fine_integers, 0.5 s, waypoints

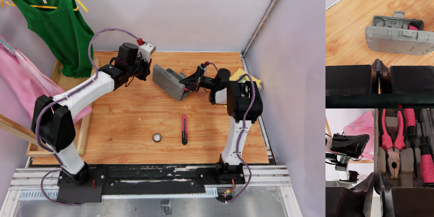R 414 -140 143, 31 95 1, -4 3 -100, 11. L 439 18 191, 67 -52 -53, -61 -79 1, 0. Camera -101 -30 844, 47 -2 -88, -1 -100 2
41385,-14049,14315,-15342,2855,-2085,1057,43888,1828,19095,23712,-8058,13041,0

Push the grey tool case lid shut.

43701,-16493,13785,-15263,3641,-2541,0,43201,-2061,19715,22364,-8233,14072,0
